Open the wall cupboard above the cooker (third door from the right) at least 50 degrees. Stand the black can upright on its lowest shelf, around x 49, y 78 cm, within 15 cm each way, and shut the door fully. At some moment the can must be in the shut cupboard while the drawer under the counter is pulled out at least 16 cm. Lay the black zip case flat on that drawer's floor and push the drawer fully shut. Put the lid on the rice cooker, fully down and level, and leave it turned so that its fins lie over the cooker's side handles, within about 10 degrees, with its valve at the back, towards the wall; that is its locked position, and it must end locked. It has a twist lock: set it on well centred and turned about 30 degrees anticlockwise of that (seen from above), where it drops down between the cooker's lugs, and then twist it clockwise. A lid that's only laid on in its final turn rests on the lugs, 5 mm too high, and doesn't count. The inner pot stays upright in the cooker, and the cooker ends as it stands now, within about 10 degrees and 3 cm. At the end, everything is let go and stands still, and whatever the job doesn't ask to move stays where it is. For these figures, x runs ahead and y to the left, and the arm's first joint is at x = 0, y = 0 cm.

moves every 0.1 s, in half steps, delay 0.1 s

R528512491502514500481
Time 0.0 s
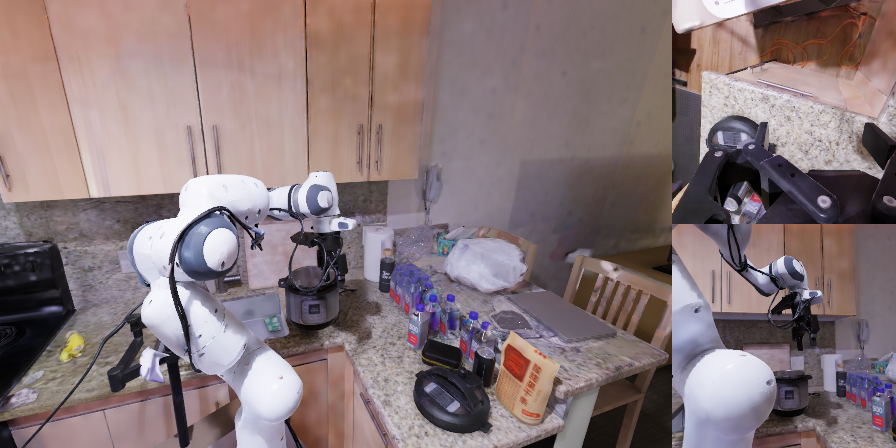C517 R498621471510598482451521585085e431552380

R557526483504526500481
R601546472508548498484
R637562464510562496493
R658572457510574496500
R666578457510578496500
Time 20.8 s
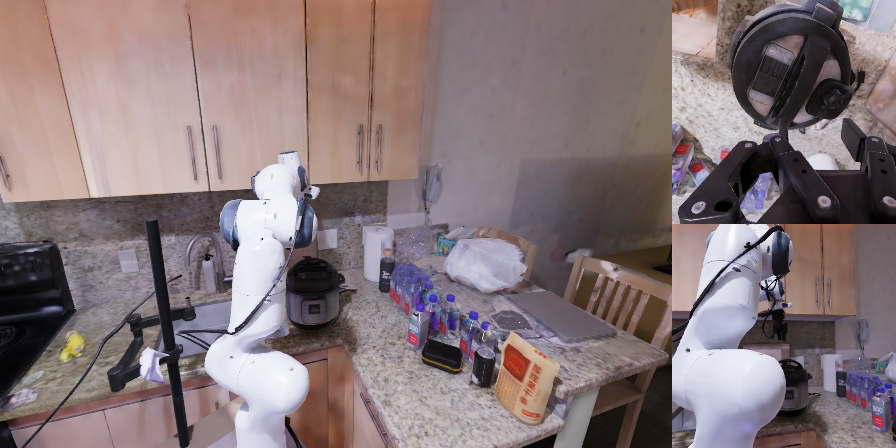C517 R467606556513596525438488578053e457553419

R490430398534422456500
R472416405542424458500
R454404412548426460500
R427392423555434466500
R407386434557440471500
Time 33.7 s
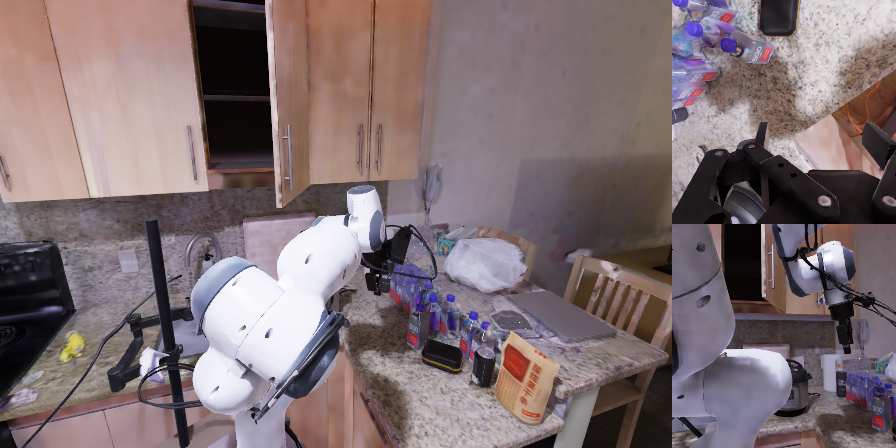C517 R539623473529593524462534414085e473564347

R639610522467496429500
R635614524467492431500
R631618522465484431500
R627622524465478433500
R621628525463472434500
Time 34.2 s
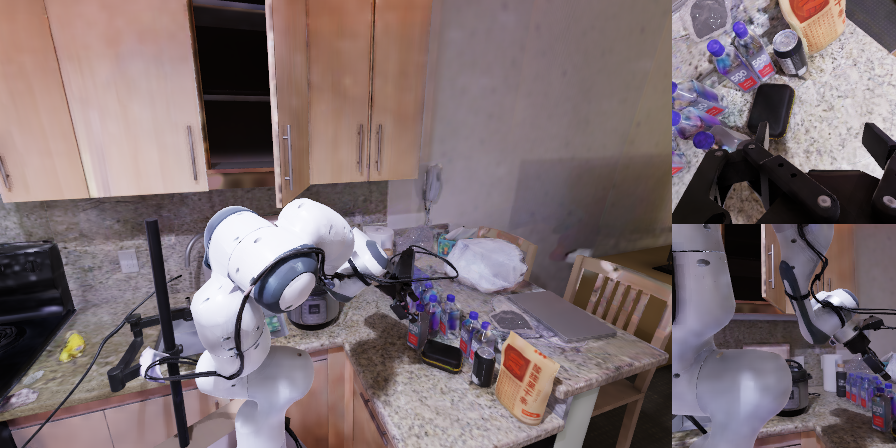C517 R568644466570572499473525407085e467551374

R615632527461466436500
R604624535464464446500
R592618538466466453500
R572594541472474465500
R552576544479478475500
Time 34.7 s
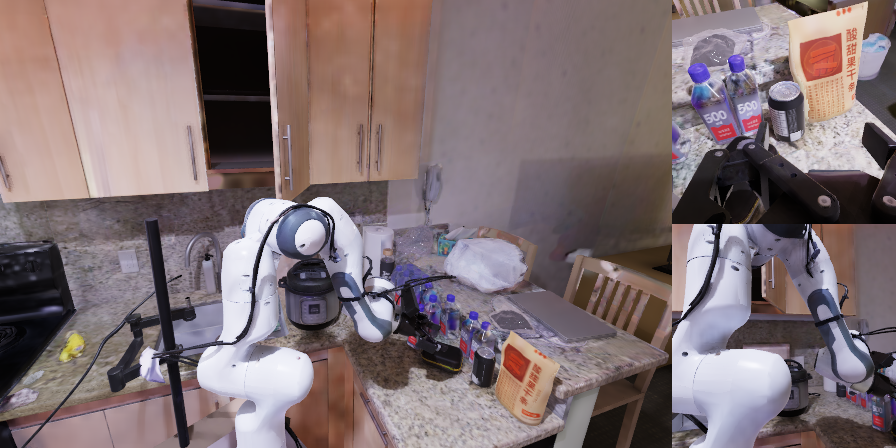C517 R591665461594533496494506400085e472552413

R528550547487484487500
R510530544494488496500
R500516540498490502500
R494506536500492506500
R489504532500492506500
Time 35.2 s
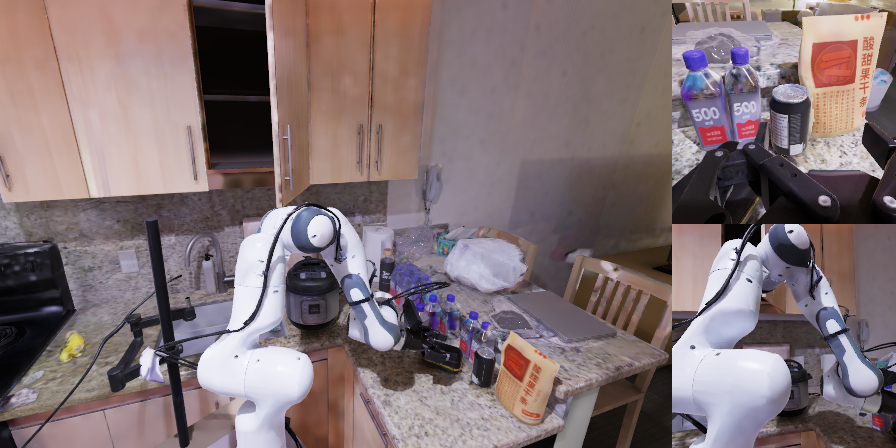C517 R596671462597525498498500400085e474559429

R487504533500492508500
R485506527500492508500
R487508521500494508500
R490504510500496506500
R494500504
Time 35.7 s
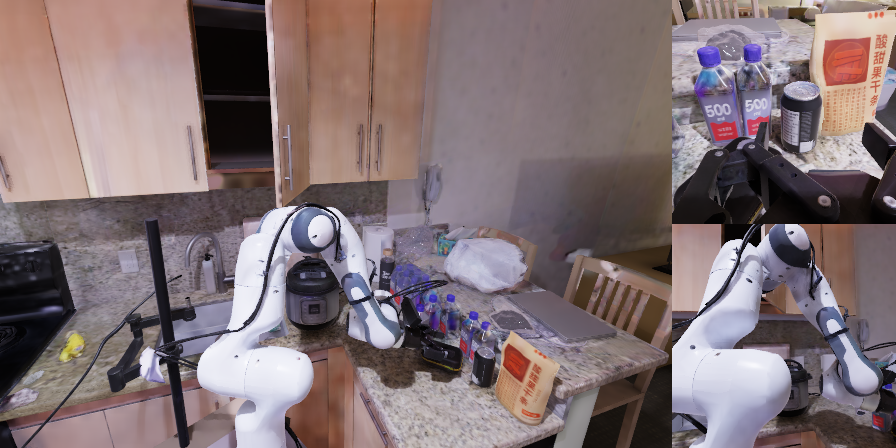C517 R595671466596526501501500400085e474559429

R496498500
R498496498
R498496498
R500498496
R500498496
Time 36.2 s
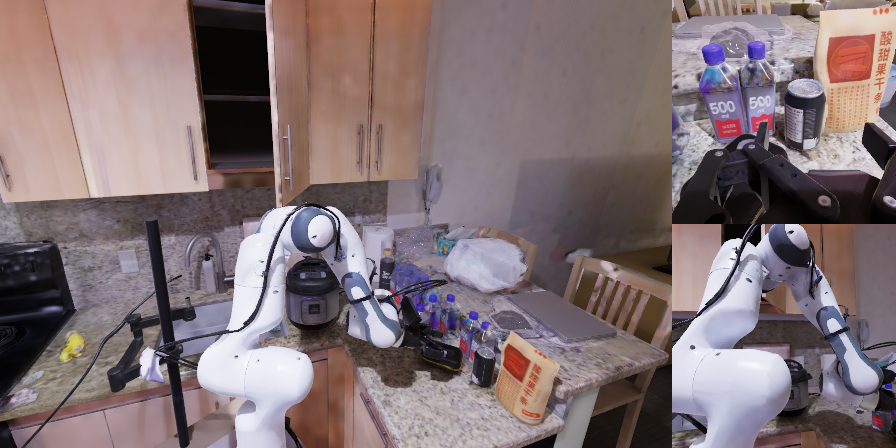C517 R594671467596528502502501400085e474559429

R500500494
R500500494
R498500494
R498500496
hold
hold
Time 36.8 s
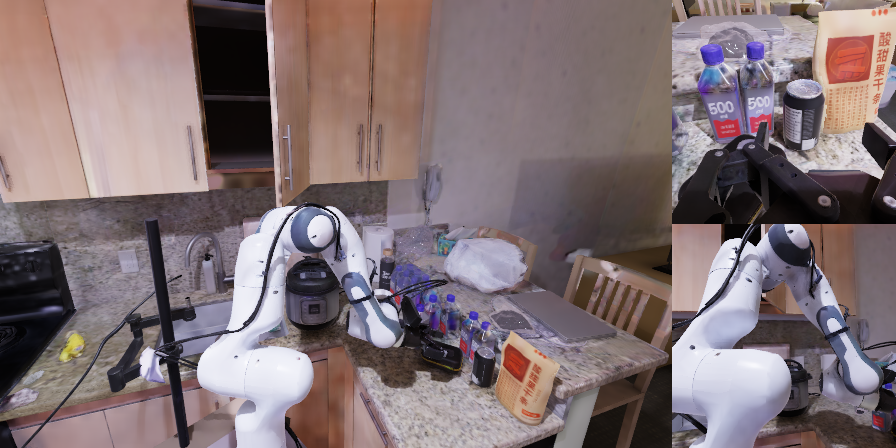C517 R594671467596528502502500400085e475559429

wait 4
R524520501
R546542500
R580570500
R606594505
R621602515
R623602521
